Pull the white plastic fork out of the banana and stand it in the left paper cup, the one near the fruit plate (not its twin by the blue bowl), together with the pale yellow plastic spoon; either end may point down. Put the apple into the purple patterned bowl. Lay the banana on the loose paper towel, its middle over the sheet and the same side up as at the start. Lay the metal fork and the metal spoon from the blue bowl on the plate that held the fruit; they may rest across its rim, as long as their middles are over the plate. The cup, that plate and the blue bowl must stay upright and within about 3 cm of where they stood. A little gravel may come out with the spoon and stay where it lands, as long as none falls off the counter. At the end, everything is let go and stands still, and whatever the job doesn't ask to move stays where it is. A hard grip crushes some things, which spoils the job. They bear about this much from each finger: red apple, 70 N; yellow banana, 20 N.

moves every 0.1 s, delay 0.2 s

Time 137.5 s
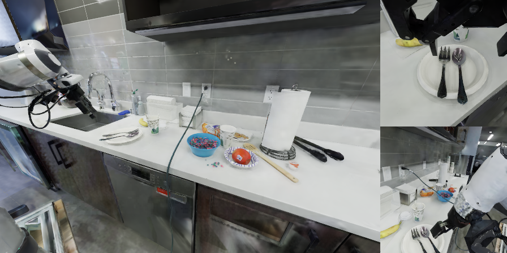C524 R376559414530591527448492585088e387458288

hold
hold
hold
hold
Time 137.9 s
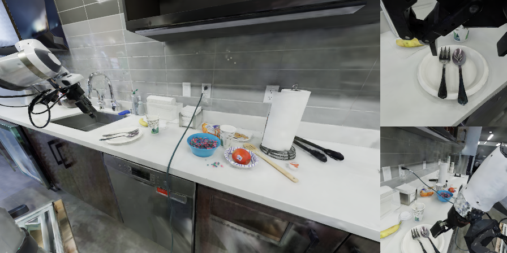C524 R376558414530591527448492585088e387458288

hold
hold
hold
hold
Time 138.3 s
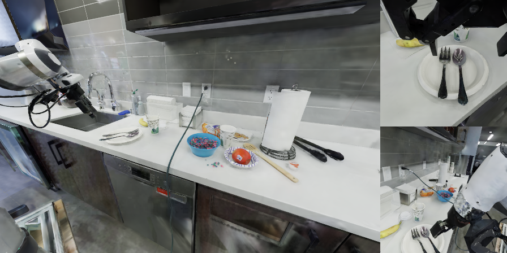C524 R376558414530591527448492585088e386458288

hold
hold
hold
hold
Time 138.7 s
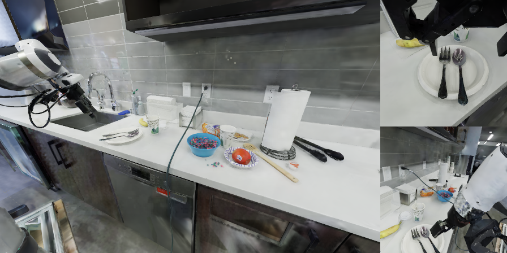C524 R376558414530591527448492585088e386458288

hold
hold
hold
hold
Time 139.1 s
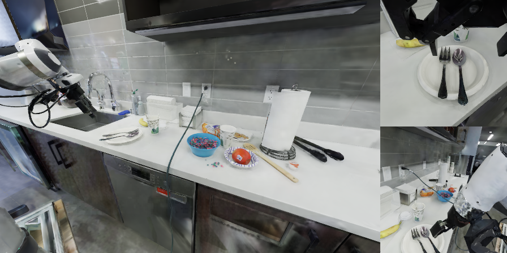C524 R376558414530591527448492585088e386458288

done
